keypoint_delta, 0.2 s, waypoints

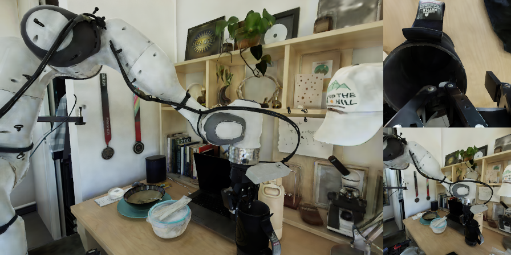R 148 334 531, -2 100 -1, -86 -2 -51, 43. Camera 504, 0 12 99, 100 0 0

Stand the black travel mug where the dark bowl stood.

R506507503502499498510502502
